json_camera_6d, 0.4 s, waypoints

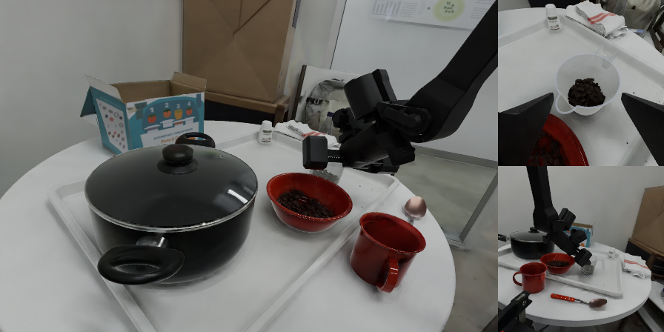R 187 -5 587, -14 21 97, 99 6 13, 85. Camera 318, 11 -89 -45
{"arm": {"position": [0.187, -0.005, 0.587], "rotation": [0.033, -0.976, 0.217, 0.990, 0.062, 0.128], "gripper": 0.085}}

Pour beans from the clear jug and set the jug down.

{"arm": {"position": [0.183, 0.001, 0.621], "rotation": [0.033, -0.976, 0.214, 0.990, 0.061, 0.128], "gripper": 0.086}}
